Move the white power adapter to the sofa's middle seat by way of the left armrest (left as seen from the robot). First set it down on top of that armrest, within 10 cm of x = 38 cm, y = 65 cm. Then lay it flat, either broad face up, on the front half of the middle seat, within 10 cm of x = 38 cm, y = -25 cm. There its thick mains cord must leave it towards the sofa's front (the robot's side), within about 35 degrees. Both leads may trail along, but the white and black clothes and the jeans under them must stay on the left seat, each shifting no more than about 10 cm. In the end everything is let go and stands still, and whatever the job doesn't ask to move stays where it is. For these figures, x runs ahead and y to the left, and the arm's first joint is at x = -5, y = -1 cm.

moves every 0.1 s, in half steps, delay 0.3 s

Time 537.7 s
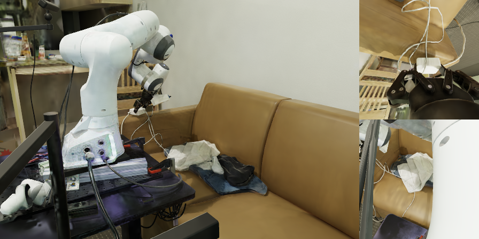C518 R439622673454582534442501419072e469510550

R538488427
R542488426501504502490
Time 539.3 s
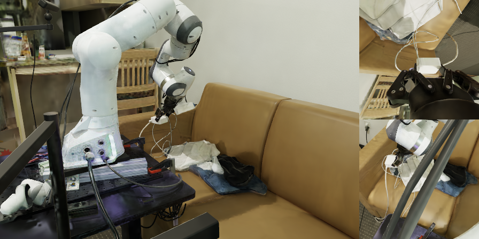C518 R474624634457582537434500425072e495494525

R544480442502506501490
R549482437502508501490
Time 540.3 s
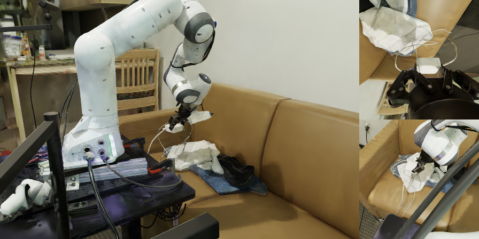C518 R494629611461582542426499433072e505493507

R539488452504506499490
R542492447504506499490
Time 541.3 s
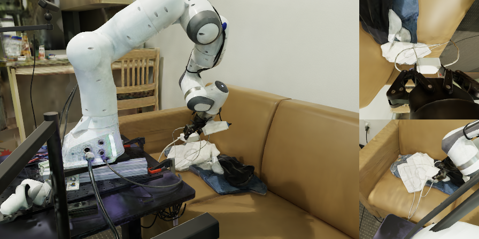C518 R513633587467582546419500442072e510493488

R541514454505506503490
R548516448505506503490
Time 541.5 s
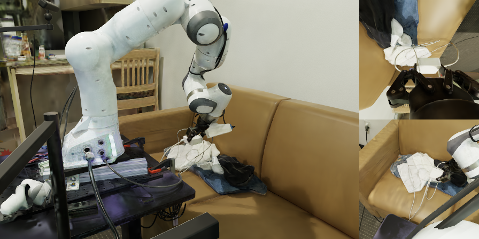C518 R517635582468582547417500444072e511494485

R541512460505504503490
R545514459505504503490
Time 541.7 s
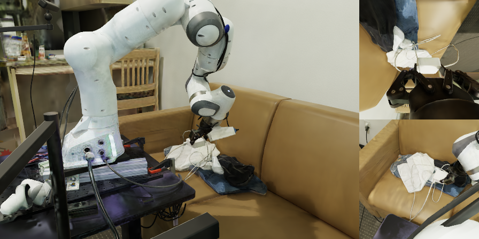C518 R520636578469582548416500446072e511495481

R549518458505504503490
R557522451505504503490
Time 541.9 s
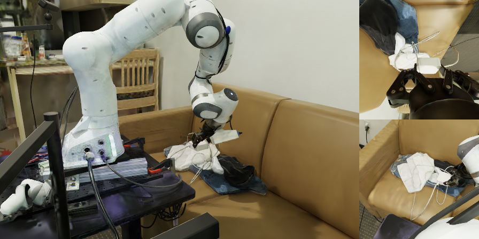C518 R523638573471582548414500448072e512496478

R550520462505502503490
R551522459507502502490
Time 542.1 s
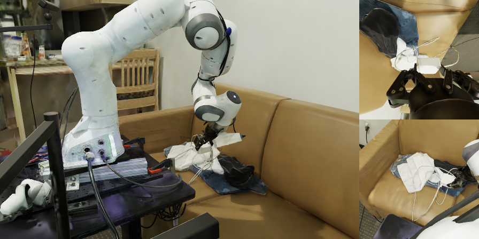C518 R526640568472582549413500450072e512496475

R551524457507504502490
R555528452507504502490
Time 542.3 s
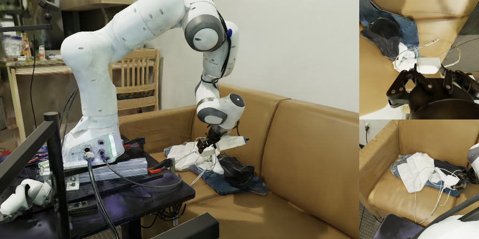C518 R529641565473583549412500452072e512497473

R546522463505502503490
R549524460505502503490
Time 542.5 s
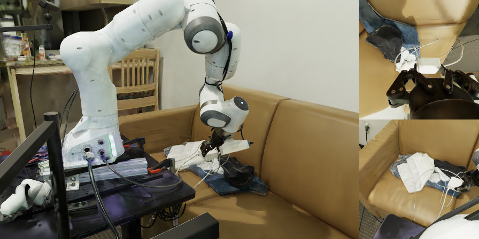C518 R534643559474582550411500454072e512499469

R553526457505502503490
R557530451505502503490
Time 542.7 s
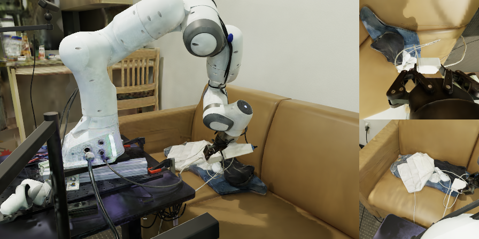C518 R537646554475582551410500456072e513501466

R549524460
R550526455505500503490
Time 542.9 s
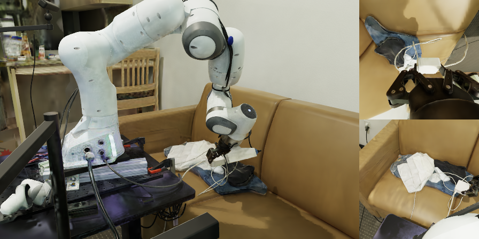C518 R540648550476582552409500458072e513502464

R551528453506502500490
R558532447504502501490
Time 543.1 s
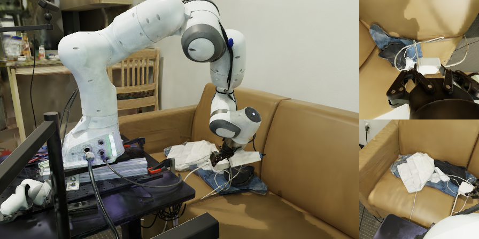C518 R544650546476582552409499459072e513504462

R549528458
R550528455505500503490
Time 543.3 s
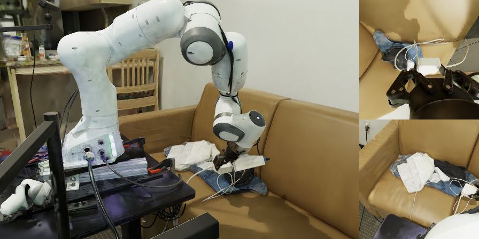C518 R547652541477582553408499461072e512506460

R553530452505500503490
R560532444504500501490
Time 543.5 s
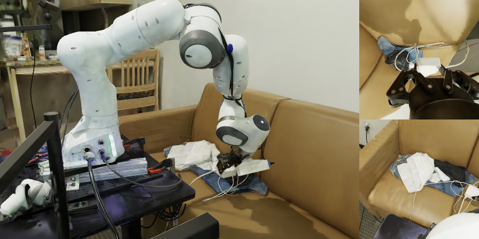C518 R551654537478582553407500462072e512508458

R551528453
R548532448
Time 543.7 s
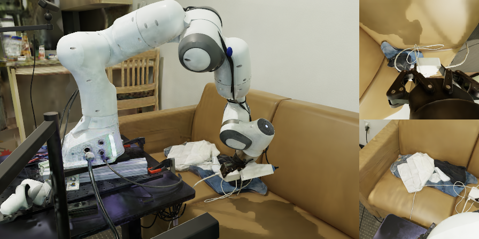C518 R554656533479582554407499464072e512510456

R545534444504498501490
R547540437
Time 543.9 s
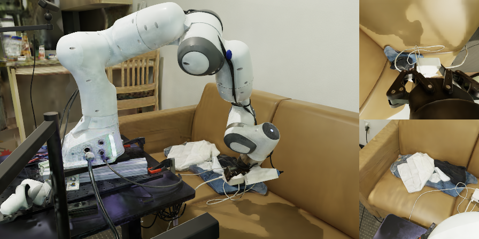C518 R558658528479582554406500465072e512512455

R540534448
R530538442
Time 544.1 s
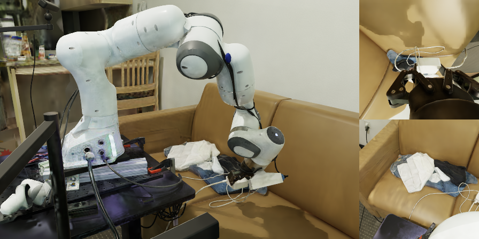C518 R561660524480582554406500466072e512515453

R520542437
R513546426502496501490
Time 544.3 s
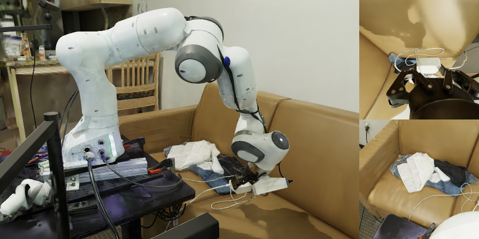C518 R563663519480581555406500466072e511517452

R509538440503496503490
R488538441503496503490
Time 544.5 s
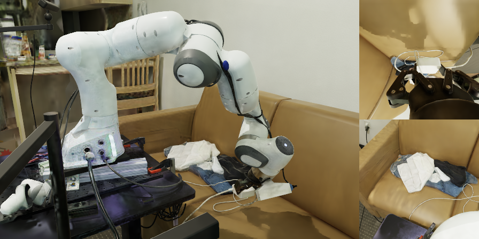C518 R565665514481581555406500466072e511520450

R470538444502494501490
R455540442502494501490
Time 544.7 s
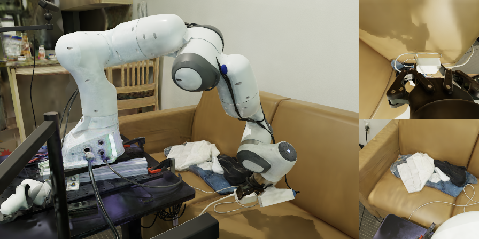C518 R566668509481581555406500467072e510522449

R458532453502494501490
R451532455502496501490
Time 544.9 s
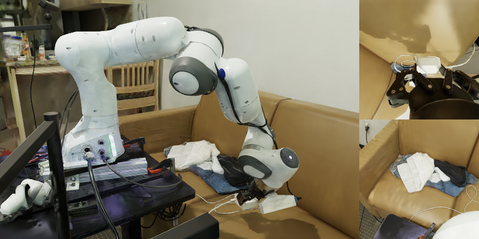C518 R565671504481581555406500467072e509524447

R446530461
R443528464e486508471
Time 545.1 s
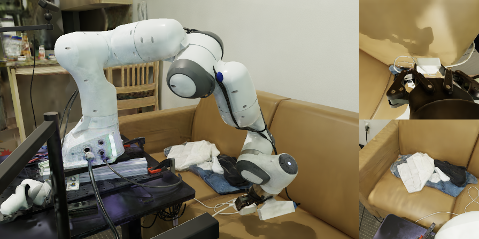C518 R563674499480581555406500466072e508526445

R445526467e487506475
R457518479
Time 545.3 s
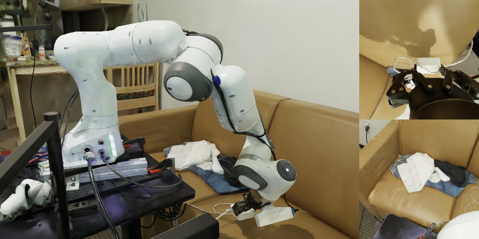C518 R560677495480581555406500467072e507527442

R471518491
R481518499
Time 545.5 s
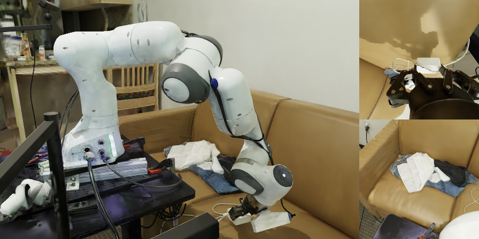C518 R556680492480581555406499466072e506528440

R486520504
R489520505
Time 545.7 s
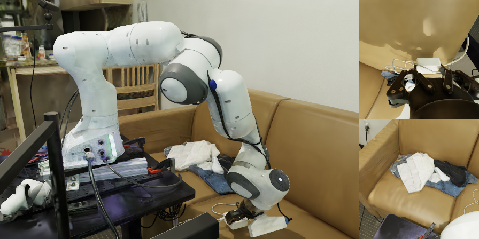C518 R552682489479581554406499465072e506529439

R493520504
R497516505
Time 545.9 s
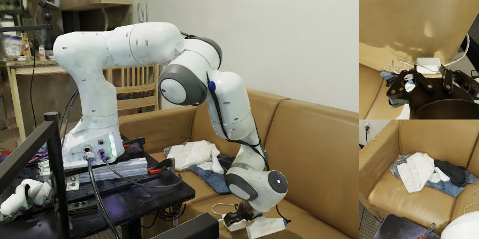C518 R551683488479581554406499465072e505529439

R501518504
R503520503e501522510
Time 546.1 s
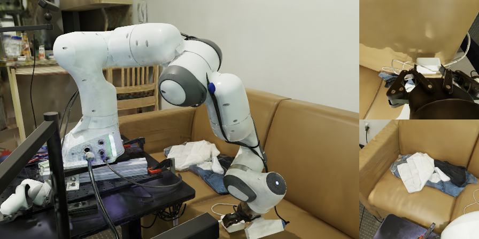C518 R550684488479581554406499465072e505530439

R505520503e504522514
R505518503
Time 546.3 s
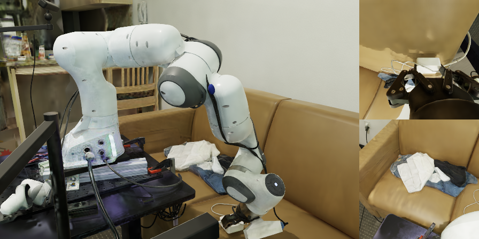C518 R549685488479581554406499465072e505531439

R506514507
R506510509
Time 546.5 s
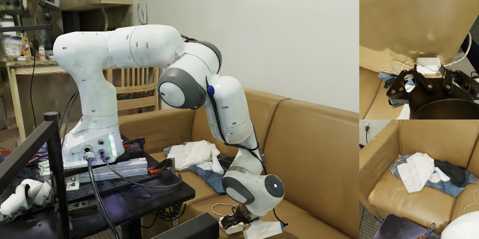C518 R549686488479581555406499465072e505531439

R505508511
R505506509
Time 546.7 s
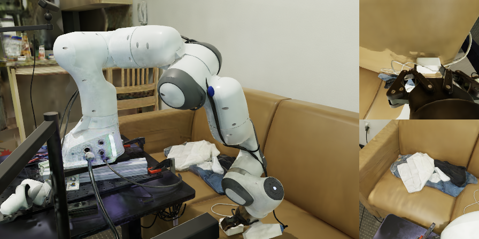C518 R549687488480581555406500466072e505532439

R505506509
R502506508
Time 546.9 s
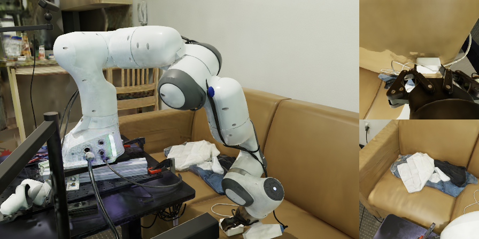C518 R549687488480581555406500466072e505532439

R502504506
R499502504
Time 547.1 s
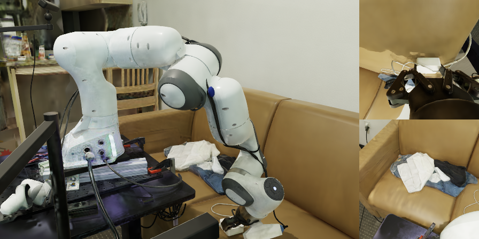C518 R549687488480581555406500466072e505533440

hold
hold
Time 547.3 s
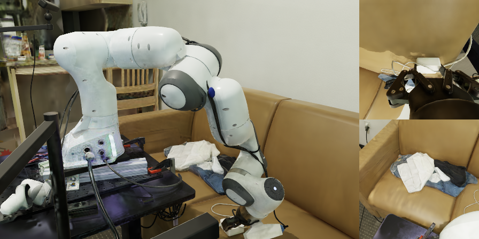C518 R550688489480581555406500465072e505533440

hold
hold
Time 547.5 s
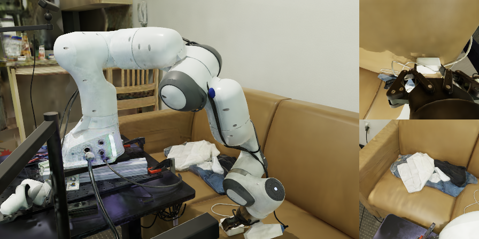C518 R550688489479581555406500465072e506534441

hold
R498498499500498500517
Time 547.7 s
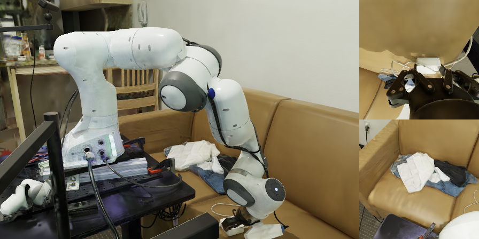C518 R550688489479581555406500465072e506534441

R498498499500498500517
R498498499500500500517
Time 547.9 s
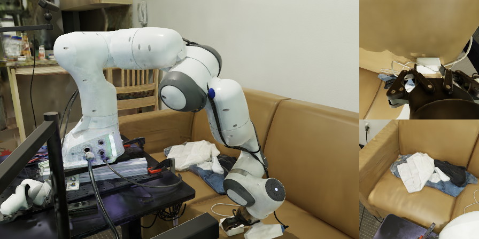C518 R550688489479581555406500465072e506534441

R499498498500500500511
hold
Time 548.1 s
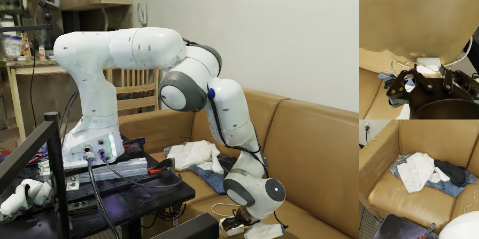C518 R550688489479581555406500465075e506534441

hold
hold
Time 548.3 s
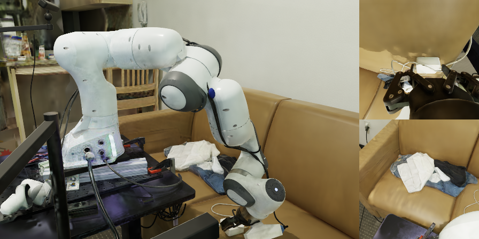C518 R550688489479580555407500464089e506534441

hold
hold
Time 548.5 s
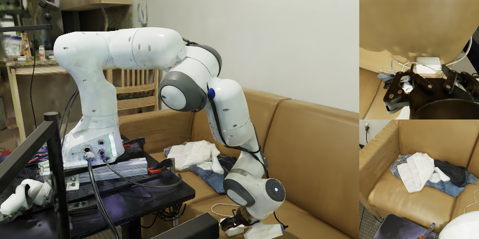C518 R550688489479580555407500464089e506534441

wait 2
R504486491
R507474481
R513448463
R516424450
R515406442
R512394439
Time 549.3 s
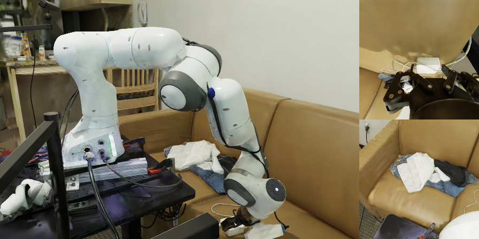C518 R551687488479581555406500465089e505533440

R507390440
R503390443
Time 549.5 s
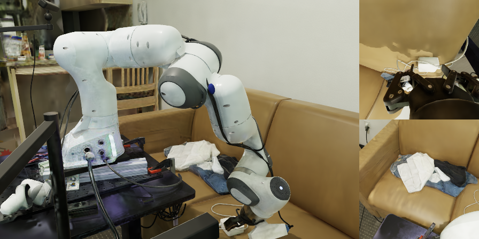C518 R553683484480581555406500465089e505530439

R498408455
R495424468
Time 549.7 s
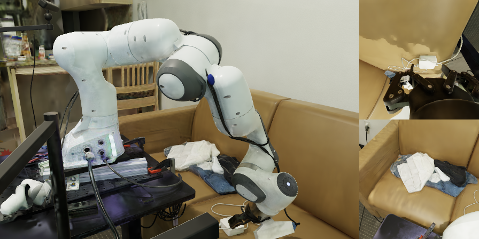C518 R555679480480581555406500465089e505526437

R490450486
R485472500
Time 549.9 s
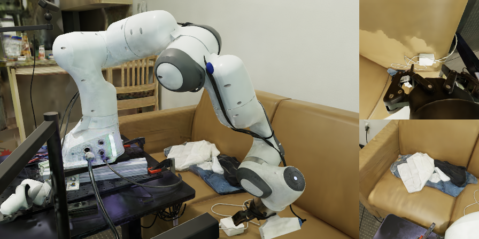C518 R558670474480581555406500465089e504519435

R486486508
R487492512
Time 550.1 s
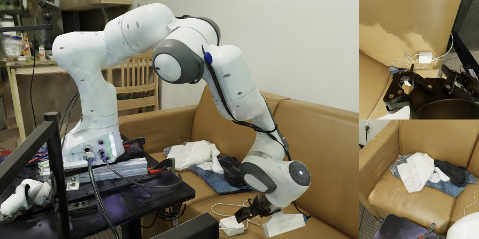C518 R558664470479581555406500465089e503515433

R488492509
R492492508
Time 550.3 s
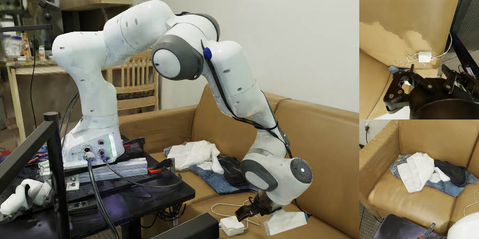C518 R558663469479581555406500465089e502513433

R493492506
R497492503
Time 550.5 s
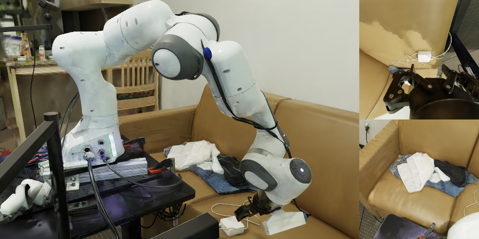C518 R557663470479581555407500464089e502513433

R500492500
R502496499
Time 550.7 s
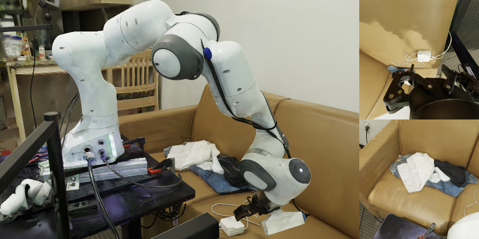C518 R557663471478580555407499464089e502513433

hold
hold
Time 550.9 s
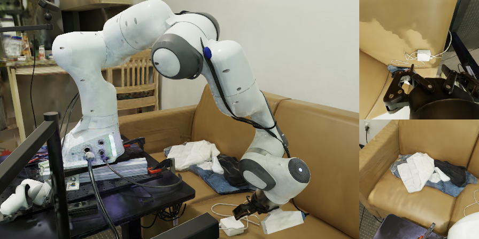C518 R556662471478580556407499464089e502512433

R502504499
R502504499
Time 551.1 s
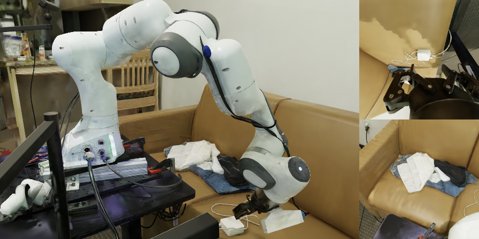C518 R556661471478580556407500464089e502512432

hold
hold
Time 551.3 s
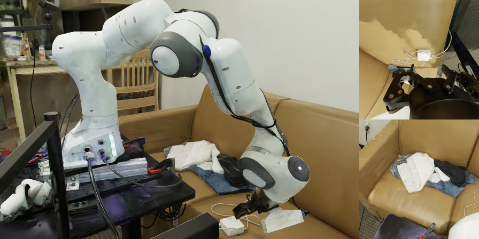C518 R556661471479580556407500465089e502511432

hold
hold
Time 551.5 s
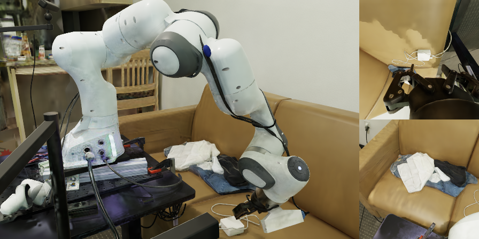C518 R556661471479580556406500465089e502511432

hold
hold
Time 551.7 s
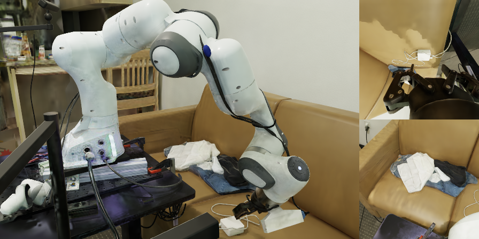C518 R556661471479580556406500465089e502511432

hold
hold
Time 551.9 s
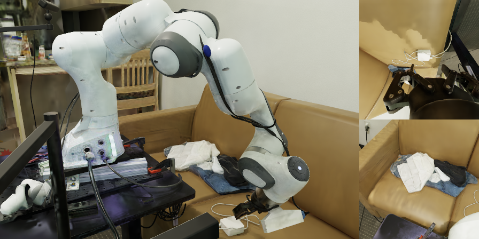C518 R556661471479580556406500465089e502511432

hold
hold
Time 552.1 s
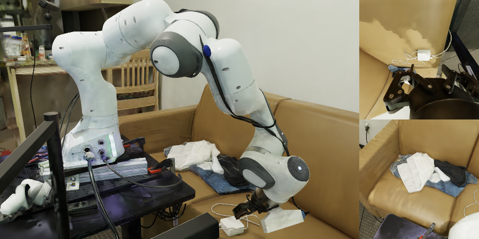C518 R556661471479580556406500465089e502511432

hold
hold
